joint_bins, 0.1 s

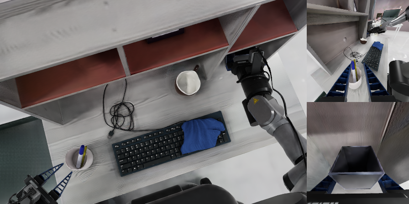R joints -10 -47 22 -65 84 14 50, 498 -471 85, 91 -16 -38, -17 -99 0, 87. L joints 24 45 10 -96 -49 -69 15, 255 258 197, 49 -83 -25, -86 -51 0, 35. Camera 200 -18 1065, 21 -7 -98, -30 -95 0

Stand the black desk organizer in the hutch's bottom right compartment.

127 128 131 131 133 130 135 117 128 128 128 128 128 128 128 91
